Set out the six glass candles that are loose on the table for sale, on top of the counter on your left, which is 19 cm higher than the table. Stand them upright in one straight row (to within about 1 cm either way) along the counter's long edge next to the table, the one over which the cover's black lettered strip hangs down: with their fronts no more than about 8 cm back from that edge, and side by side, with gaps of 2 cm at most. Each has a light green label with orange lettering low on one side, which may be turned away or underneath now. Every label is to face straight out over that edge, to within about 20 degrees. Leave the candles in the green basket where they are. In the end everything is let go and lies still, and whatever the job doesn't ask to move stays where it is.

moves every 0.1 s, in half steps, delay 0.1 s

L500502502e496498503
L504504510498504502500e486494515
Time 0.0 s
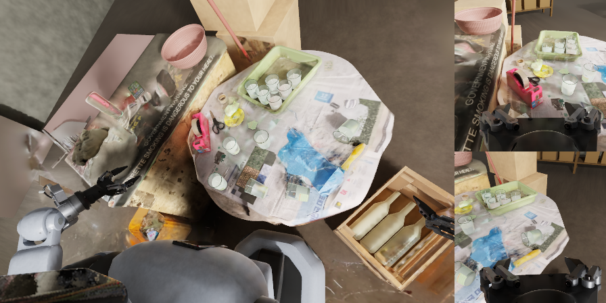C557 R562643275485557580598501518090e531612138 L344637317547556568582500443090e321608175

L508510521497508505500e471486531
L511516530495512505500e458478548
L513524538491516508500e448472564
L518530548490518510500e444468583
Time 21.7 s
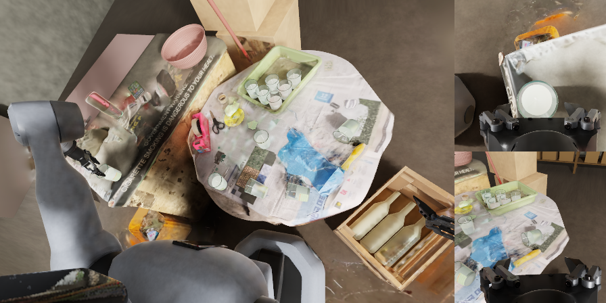C557 R562643275485557580598501518090e531612138 L284648323484598486433500575089e375546306

L496488503e494484491
L501500506
hold
hold
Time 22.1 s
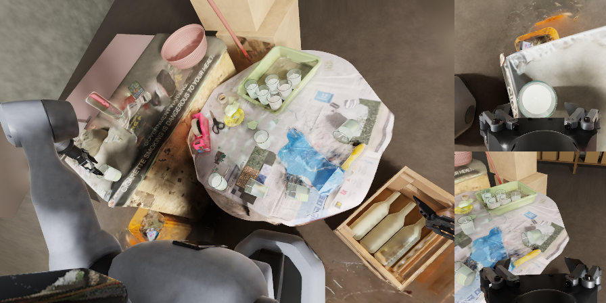C557 R562643275485557580598501518090e531612138 L284646324483598486433500575089e376543304

L533502515503506493500e507486493
L624506545506524477500e530454474
L734498571511546459500e560418449
L809478570512562451500e580398423
L701480532505538469500e550436447
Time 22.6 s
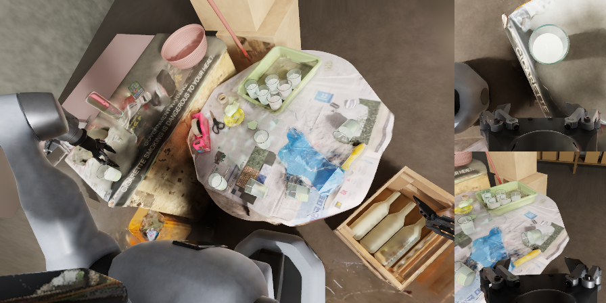C557 R562643275485557580598501518090e531612138 L315646334500600492453506588089e383533298

L690470507503540473500e545442441
L704464484502550475500e550438428
L677462489503544481500e549448434
L575486487501518492500e519478470
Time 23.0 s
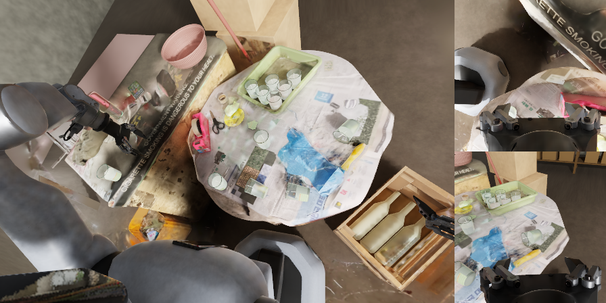C557 R562643275485557580598501518090e531612138 L355640337516598493485510598089e393521286

L514500489
L501500496
hold
hold
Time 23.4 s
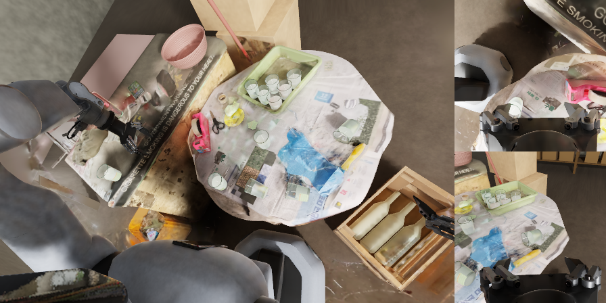C557 R562643275485557580598501518090e531612138 L360639335518598492489510599089e395519283

L506510497498502498500e497504505
L523540494493508497500e491514518
L548582485489516494500e482528536
L575618477484522489500e472542552
L599642462481526483500e464556563
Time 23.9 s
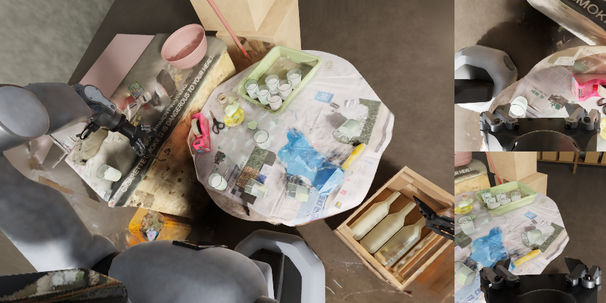C557 R562643275485557580598501518090e531612138 L366649334519597486498515599089e392522287

L621652450482530479500e457570568
L640648439483532474500e455578567
L656636430486530468500e450586564
L664618427490526465500e449592558
